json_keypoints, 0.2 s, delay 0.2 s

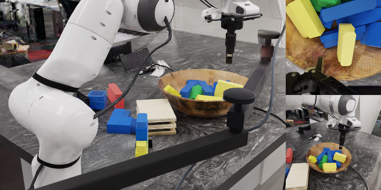R 724 -130 182, 0 1 -100, 94 35 0, 88. Camera -504 -577 558, 77 51 -37, 55 -83 -1
{"arm": {"points": [723.8, -130.6, 301.8, 673.0, -148.9, 181.8, 774.2, -110.6, 181.8]}}

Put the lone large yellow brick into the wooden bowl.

{"arm": {"points": [729.8, -133.1, 297.9, 678.4, -152.0, 178.2, 779.6, -113.9, 177.6]}}
